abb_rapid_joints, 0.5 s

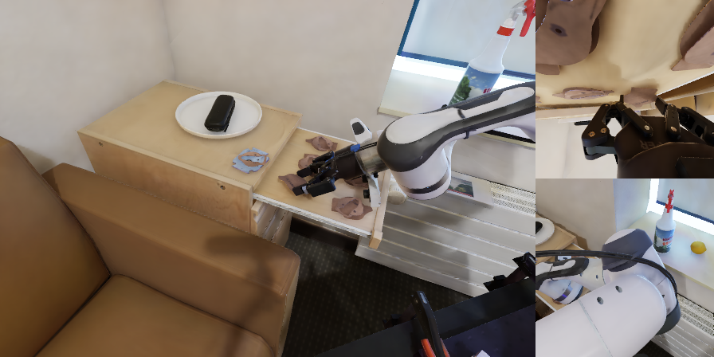R joints -56 85 49 -124 -29 183 -73, 547 200 -21, 27 76 -60, -89 44 14, 73. Camera 45 432 492, 70 -21 -68, -24 -97 5
MoveAbsJ [-56.4,85.4,48.6,-123.8,-29.2,183.4,-72.9], vmax, fine, tool0;
g_MoveTo 73.0;

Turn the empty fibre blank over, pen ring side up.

MoveAbsJ [-58.6,82.5,54.8,-123.3,-8.5,169.8,-47.5], vmax, fine, tool0;
g_MoveTo 56.4;
